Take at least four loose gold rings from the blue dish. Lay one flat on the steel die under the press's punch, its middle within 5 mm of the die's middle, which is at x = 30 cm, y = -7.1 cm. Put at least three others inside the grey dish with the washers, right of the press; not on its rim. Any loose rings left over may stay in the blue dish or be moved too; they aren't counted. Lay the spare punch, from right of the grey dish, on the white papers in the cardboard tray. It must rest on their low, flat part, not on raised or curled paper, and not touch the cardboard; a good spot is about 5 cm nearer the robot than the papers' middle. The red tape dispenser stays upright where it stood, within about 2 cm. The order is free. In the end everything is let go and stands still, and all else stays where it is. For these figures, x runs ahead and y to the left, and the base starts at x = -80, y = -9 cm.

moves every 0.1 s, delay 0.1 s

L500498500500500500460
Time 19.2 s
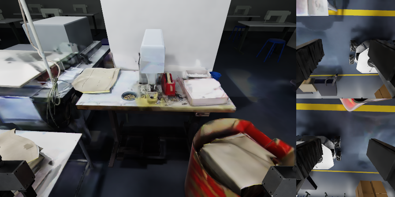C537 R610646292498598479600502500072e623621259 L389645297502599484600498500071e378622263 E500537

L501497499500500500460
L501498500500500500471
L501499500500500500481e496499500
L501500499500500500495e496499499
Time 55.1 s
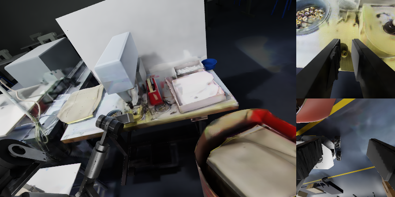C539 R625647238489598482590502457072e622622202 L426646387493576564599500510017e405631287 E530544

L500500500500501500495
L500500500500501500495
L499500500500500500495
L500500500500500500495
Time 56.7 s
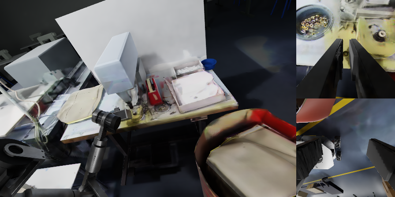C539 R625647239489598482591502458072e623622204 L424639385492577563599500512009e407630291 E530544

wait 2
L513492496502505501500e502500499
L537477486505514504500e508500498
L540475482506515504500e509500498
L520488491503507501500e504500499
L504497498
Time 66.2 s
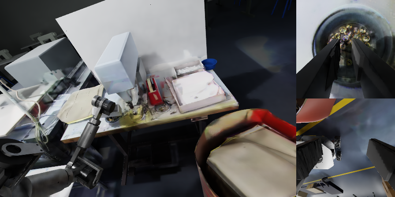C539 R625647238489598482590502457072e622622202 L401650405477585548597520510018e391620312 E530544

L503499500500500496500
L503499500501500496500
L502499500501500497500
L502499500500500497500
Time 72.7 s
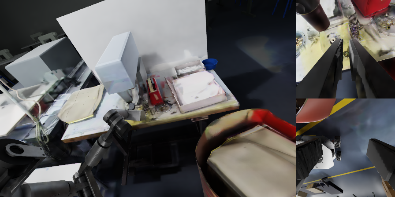C539 R625647238489598482590502457072e622622202 L452636388506572569597513478009e401624305 E530544

L575512527498504490500e518478541
L558512526498501491500e514478535
L538511522498499493500e510481526
L520506514498499496500e506488516
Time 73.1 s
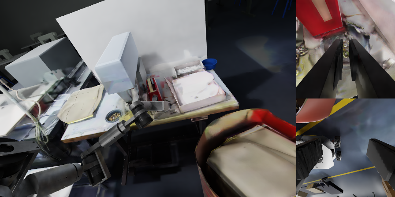C539 R625647238489598482590502457072e622622202 L480641398519572566596499473009e407617320 E530544

L506501505e502495506
hold
hold
hold
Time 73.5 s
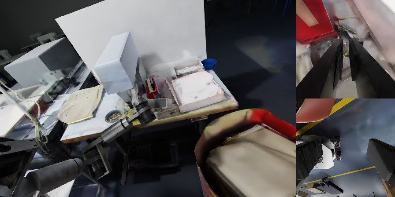C539 R625647239489598482591502458072e623622204 L483642401520573566597495475009e408613322 E530544

hold
L499506501
L498511501
L498511500
L498510500
L498509501
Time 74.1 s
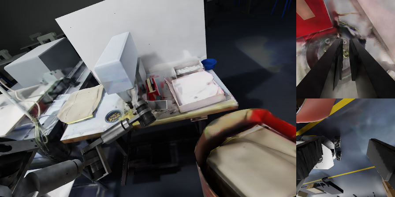C539 R625647239489598482591502458072e623622204 L483645401521573566597494475009e407614322 E530544

L498509500
L498508500
L499505500
L499502500500500500514
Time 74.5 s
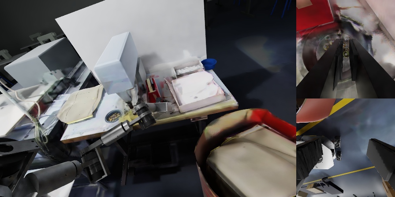C539 R625647239489598482591502458072e623622204 L482649402521573566597495475009e405615321 E530544

L500501500500500500505
L500500500500500500494
hold
hold
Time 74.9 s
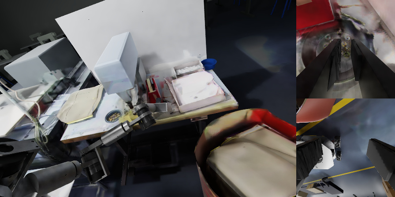C539 R625647239489598482591502458072e623622204 L482650402521573566597495475015e405615321 E530544

hold
hold
L500494501
L500488501
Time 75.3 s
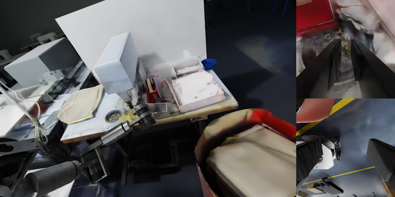C539 R625647239489598482591502458072e623622204 L482650402521573566597495475015e405615321 E530544

L500486500
L500486500
L500489501
L501495501
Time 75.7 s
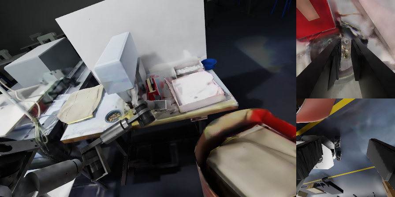C539 R625647239489598482591502458072e623622204 L482644402520573566597495475015e406614322 E530544

hold
hold
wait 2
L497498497501500501500e499504495
L489493488503502503500e497512485
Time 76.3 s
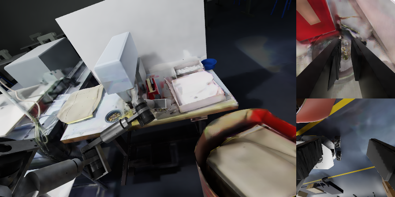C539 R625647239489598482591502458072e623622204 L482643402521572566597495475015e406613322 E530544

L474488480505503505500e493520471
L453486475505500507500e490526459
L431488473504496509500e489526451
L414490472502492511500e487523448
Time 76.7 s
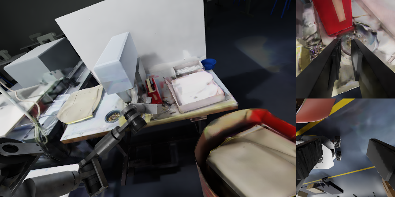C539 R625647239489598482591502458072e623622204 L466637393514569571596507474015e403622309 E530544

L407496470499489511500e487517450
L419499472498490509500e488512458
L448500480498493505500e492506474
L480501492499497501500e497502490
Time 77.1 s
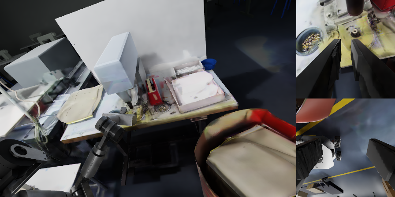C539 R625647239489598482591502458072e623622204 L430634381493570571597522487015e399629290 E530544

L497501499
hold
hold
hold
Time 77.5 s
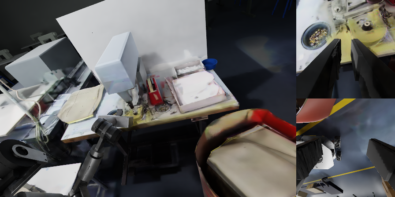C539 R625647238489598482590502457072e622622202 L429635381493570571597523487015e399629290 E530544

L495502504499498501500e501499505
L482508516495495502500e502497518
L466513529490491501500e501493533
L454515535486488498500e501488543
L452513534484487493500e501484546
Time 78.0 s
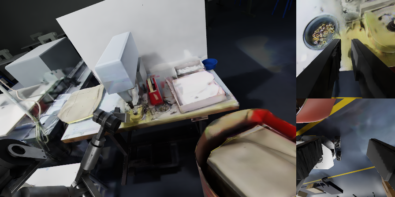C539 R625647238489598482590502457072e622622202 L419640389486578561597523494015e399627299 E530544

L457510527484486489500e500481545
L467506519485488486500e500481539
L480503513488492485500e499483531
L491500507494495490500e499489518
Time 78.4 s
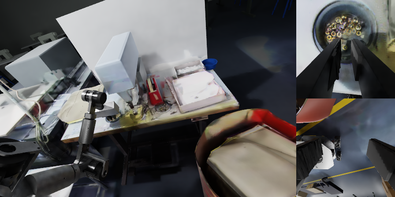C539 R625647238489598482590502457072e622622202 L403645399492592537600506508015e399620316 E530544

L497499503498498497500e500496506
hold
hold
hold
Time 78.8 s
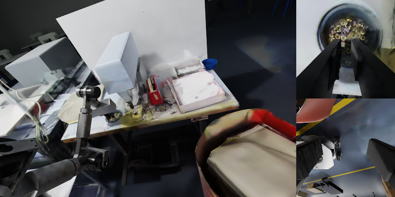C539 R625647238489598482590502457072e622622202 L401645401495594534599501511015e399618320 E530544

hold
L501506500e500502497
L504516500e501506492
L505518499e501506491
L502509499e501503495
hold
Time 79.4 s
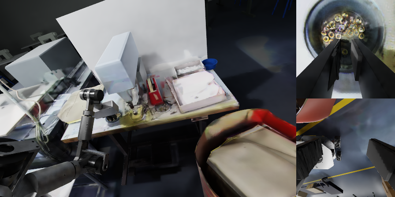C539 R625647238489598482590502457072e622622202 L403650401496594534599500510015e399619318 E530544

hold
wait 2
L500503501
L500507501
L500508501
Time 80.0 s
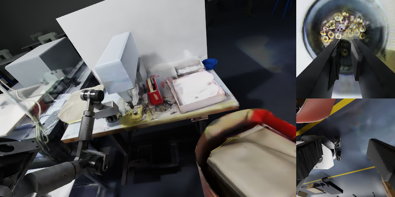C539 R625647238489598482590502457072e622622202 L402651401496594534599500510015e399620317 E530544

L499508500
L500504500500500500495
L500501500500500500495
L500500500500500500495
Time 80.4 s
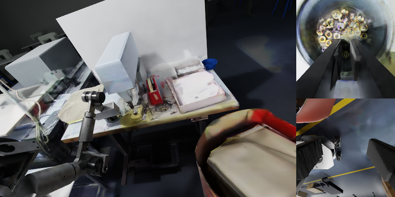C539 R625647238489598482590502457072e622622202 L403653401496594534599500510012e399620316 E530544

L500500500500500500495
L499500500500500500495
L500500499500500500495
L500501499500500500495
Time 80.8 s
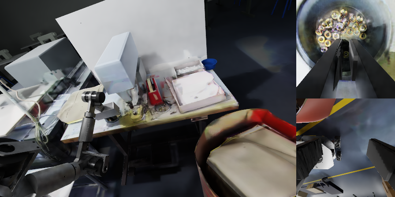C539 R625647238489598482590502457072e622622202 L403653401496594534599500510009e399620316 E530544

L500496501500500500506
L501490501
L501488501
L500487501
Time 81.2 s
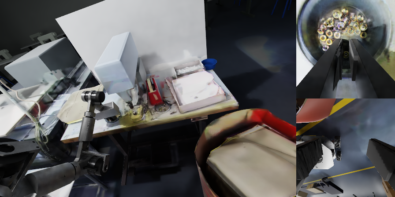C539 R625647238489598482590502457072e622622202 L402652401496594534599501511009e399620317 E530544

L500486500
L500487500
L500492501
L500498501
